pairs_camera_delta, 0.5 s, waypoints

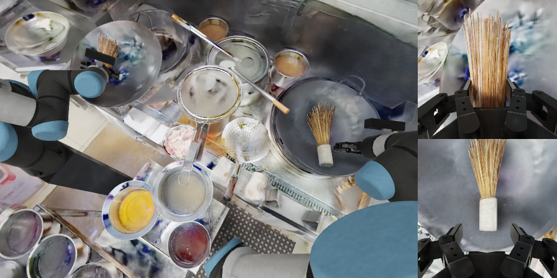R 490 37 684, 4 8 100, 99 13 -5, 69. L -448 -306 826, -30 -50 81, 87 20 44, 46. Camera 929, 0 -37 -93

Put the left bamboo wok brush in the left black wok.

R: position x=+0 y=+0 z=+0 grip=-1 | L: position x=+5 y=+4 z=+39 rotation rx=-0.6 ry=+0.2 rz=+0.5 grip=-40
